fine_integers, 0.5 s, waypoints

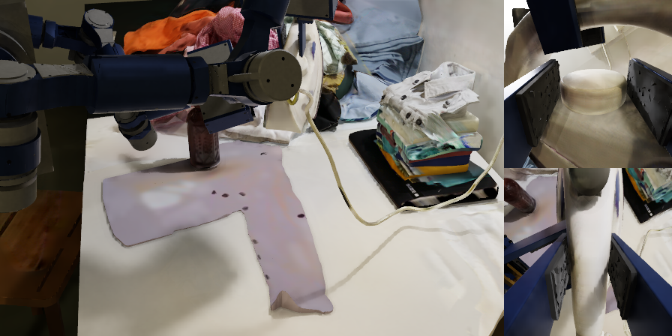R 531 -90 393, 28 31 -91, 73 -68 -1, 26. L 529 -81 355, 90 -34 28, -16 -84 -53, 50. Camera -62 -1105 842, 39 77 -51, 89 -45 0
53100,-8952,39321,-26672,-11549,-5715,2598,52897,-8089,35528,-15965,8143,-23691,4953

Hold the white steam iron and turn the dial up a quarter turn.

53117,-8912,39342,-26653,-11566,-5733,0,52965,-8052,35579,-15849,7940,-23639,6476
